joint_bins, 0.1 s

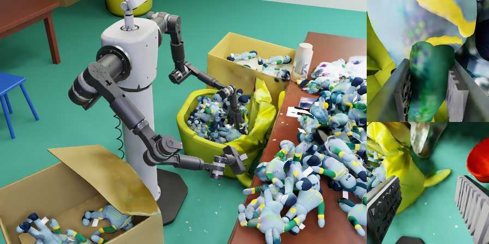R joints -41 80 9 -45 122 29 -39, 599 -19 490, 24 77 -59, 60 -59 -53, 46. L joints -88 -71 114 -90 -14 69 121, 470 481 340, 21 -4 -98, -56 81 -15, 22. Camera 824 -1538 1767, -28 78 -56, 94 34 0

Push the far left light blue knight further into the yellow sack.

128 128 128 128 128 128 128 140 128 128 128 129 127 127 129 0
